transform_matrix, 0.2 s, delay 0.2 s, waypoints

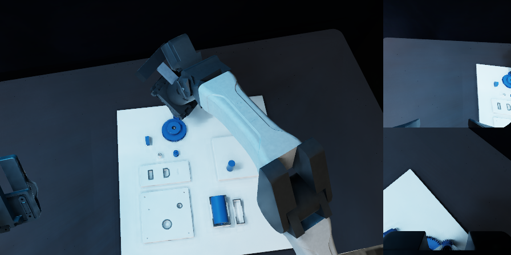R 530 -60 37, 36 35 -87, 67 -74 -2, 12. L 339 247 244, 77 -1 -64, 0 -100 1, 73. Camera 152 -4 769, 41 -10 -91, -23 -97 0
right matrix: 0.654 0.667 0.358 0.530 0.569 -0.745 0.348 -0.060 0.499 -0.024 -0.866 0.037; gripper: 0.012
left matrix: 0.641 0.000 0.768 0.339 0.009 -1.000 -0.007 0.247 0.768 0.011 -0.641 0.244; gripper: 0.073

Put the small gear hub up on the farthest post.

right matrix: 0.664 0.655 0.361 0.531 0.557 -0.755 0.345 -0.060 0.498 -0.028 -0.866 0.034; gripper: 0.000
left matrix: 0.642 0.000 0.767 0.339 0.009 -1.000 -0.007 0.247 0.767 0.011 -0.642 0.244
